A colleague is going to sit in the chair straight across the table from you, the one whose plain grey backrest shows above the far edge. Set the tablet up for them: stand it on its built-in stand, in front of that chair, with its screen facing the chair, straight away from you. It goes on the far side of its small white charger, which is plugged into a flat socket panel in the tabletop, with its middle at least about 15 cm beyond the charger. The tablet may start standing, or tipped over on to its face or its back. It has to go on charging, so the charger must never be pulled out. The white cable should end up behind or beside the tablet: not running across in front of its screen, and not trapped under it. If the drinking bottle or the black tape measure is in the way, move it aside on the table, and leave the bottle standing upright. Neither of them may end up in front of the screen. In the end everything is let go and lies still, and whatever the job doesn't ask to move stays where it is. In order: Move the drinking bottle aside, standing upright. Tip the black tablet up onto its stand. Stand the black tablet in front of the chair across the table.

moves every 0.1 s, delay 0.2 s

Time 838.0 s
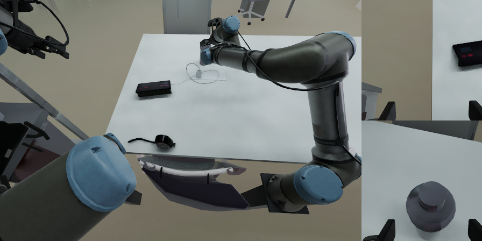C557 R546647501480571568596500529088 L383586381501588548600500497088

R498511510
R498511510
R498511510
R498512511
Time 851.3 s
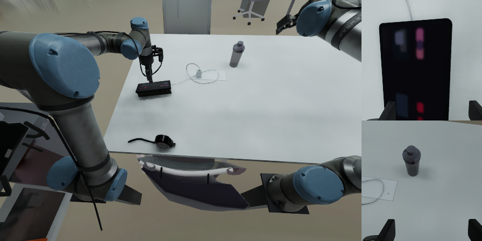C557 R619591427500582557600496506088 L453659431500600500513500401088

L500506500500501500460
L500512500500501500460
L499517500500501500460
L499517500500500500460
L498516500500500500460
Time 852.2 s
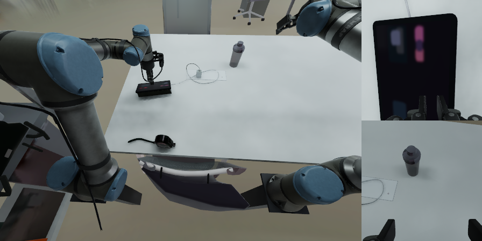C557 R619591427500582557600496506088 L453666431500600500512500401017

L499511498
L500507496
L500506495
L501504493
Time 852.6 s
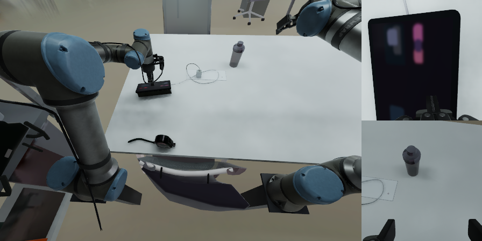C557 R619591427500582557600496506088 L453671431500600500512500401001

L501502493
L501500492
L501501492
L501501492
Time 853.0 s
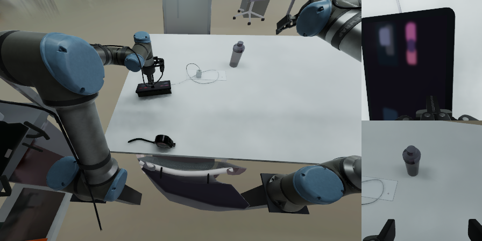C557 R619591427500582557600496506088 L453673428500600500512500401001

L501501492
L501500492
L501501491
L501502491
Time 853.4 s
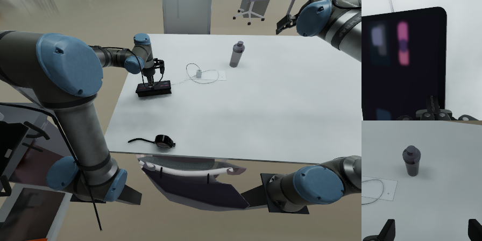C557 R619591427500582557600496506088 L454673426500600500512500401000

L501502491
L501502491
L501502491
L501502492504500500500
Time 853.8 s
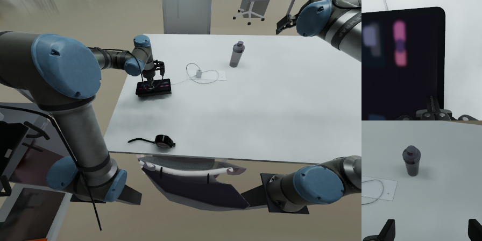C557 R619591427500582557600496506088 L454674423500600500512500401000

L501502492508500501500
L501503492511500501500
L501503491512500502500
L501504491513500502500
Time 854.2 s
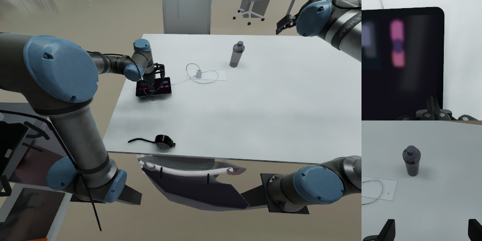C557 R619591427500582557600496506088 L454675420500600505512505401000

L501504490514500502500
L501505490513500501500
L501506490511500501500
L501507491508500501500
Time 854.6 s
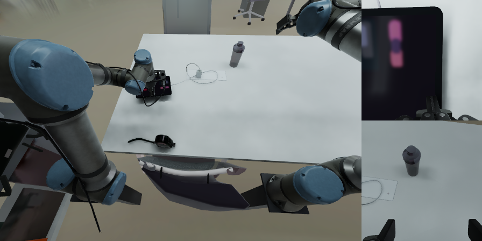C557 R619591427500582557600496506088 L455677417497597523512523403000

L501507491507500501500
L501509491504500501500
L501509491
L501510493
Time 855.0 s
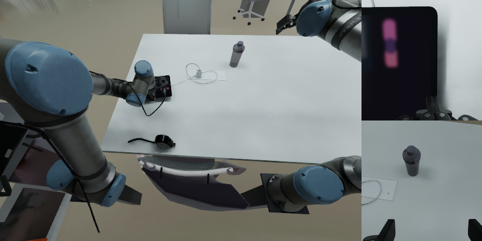C557 R619591427500582557600496506088 L455679413496594533511534407000

L501509494
L501506495
L501501495
L500494497500500500518
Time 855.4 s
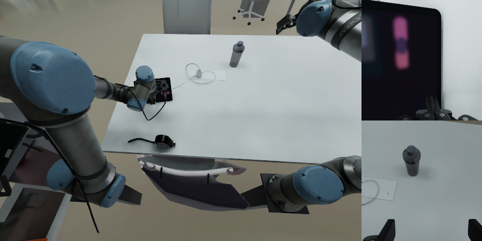C557 R619591427500582557600496506088 L456682411496594534511534407000

L500488499500500500518
L500484501500500500540
L500482503500500500540
L499482503500500500540
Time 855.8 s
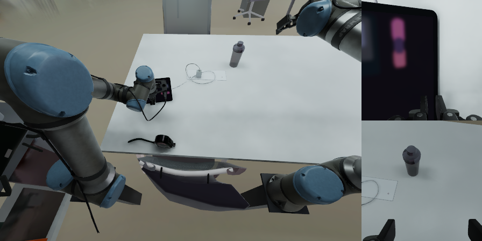C557 R619591427500582557600496506088 L456681410496594534511534407016

L499482503500500500534
L499483503500500500521
L500488503500500499508
L499488504
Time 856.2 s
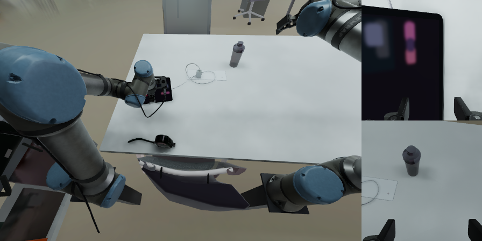C557 R619591427500582557600496506088 L456675410495594534511534407062

L499487505
L499483507
L499484507
L498484507
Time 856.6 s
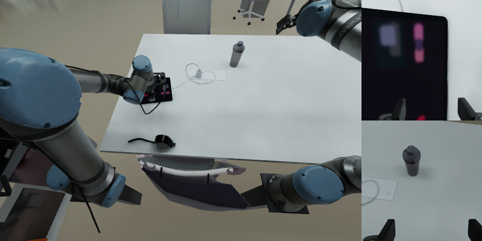C557 R619591427500582557600496506088 L456670412496594533511534407066

L498484506
L499488505
L500493503
L500498501
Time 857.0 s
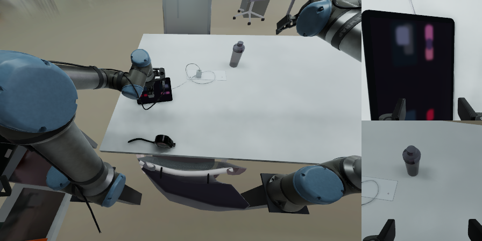C557 R619591427500582557600496506088 L455665414496594533511534407066

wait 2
L500499502
L500498507497500500500
L501497513494500500500
L501495519490500500500
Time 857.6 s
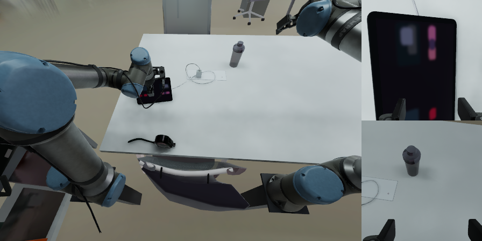C557 R619591427500582557600496506088 L455664414496594534511534407066

L501494523488500500500
L500490526486501500500
L498488526485501499500
L497485524484500498500
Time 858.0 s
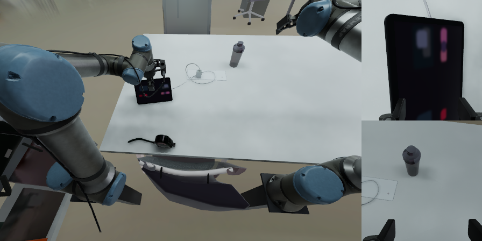C557 R619591427500582557600496506088 L456661422496598521511522403066

L496483521484499498500
L496481518484499498500
L495481514485500497500
L495481511487500497500
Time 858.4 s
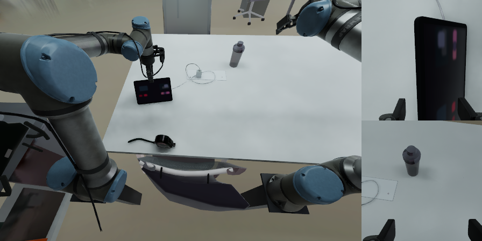C557 R619591427500582557600496506088 L455655430498600501511502401066

L495483508489499497500
L496487505492499498500
L497493503495499499500
L499498501
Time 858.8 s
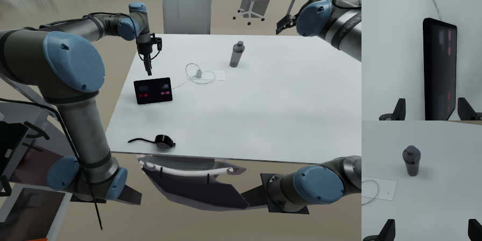C557 R619591427500582557600496506088 L453648434502599486512485402066

hold
hold
hold
hold
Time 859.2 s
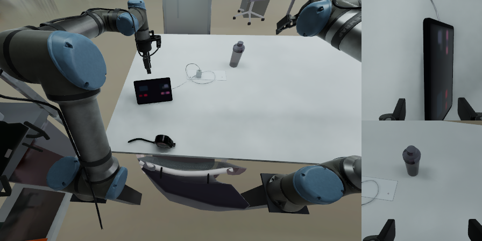C557 R619591427500582557600496506088 L453647435502598483512483402066

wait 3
L500506499
L500511497
L501516496
L501513496
L501513497500500500494
L501514496500500500494
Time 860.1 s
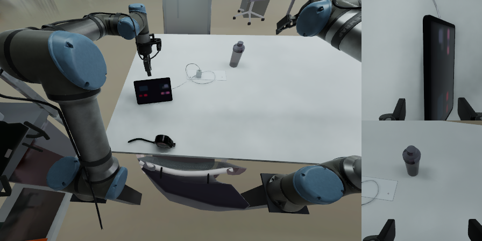C557 R619591427500582557600496506088 L453651434502598483512482402066

L501516496500500500494
L502514496
L502513497
L502514497
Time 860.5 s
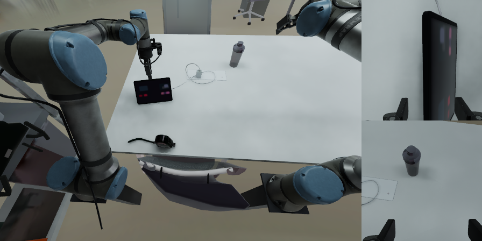C557 R619591427500582557600496506088 L453656433502598483513482402060

L501516496
L501514496
L501514497500500500491
L502514497500500500491
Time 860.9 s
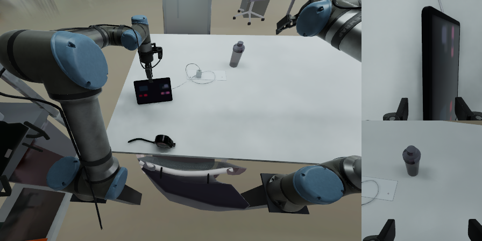C557 R619591427500582557600496506088 L453661431502598483513482402060

L502513497500500500492
L501510498
L501506499
L501505499
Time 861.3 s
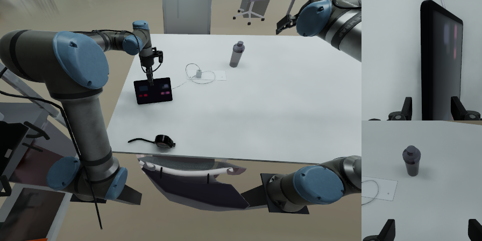C557 R619591427500582557600496506088 L453666430502598483513482402051

L501503499
L501502499
L501501499500500500460
L501500499500500500460
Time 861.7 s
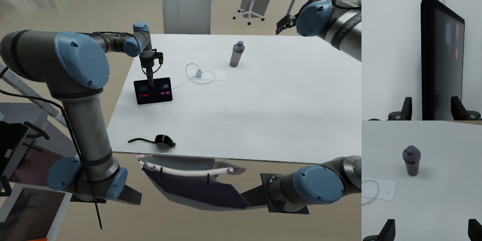C557 R619591427500582557600496506088 L453668430502598483513482402051

L501500500500500500460
L500499500500500500466
L500497500500500500471
L500498501500500500472
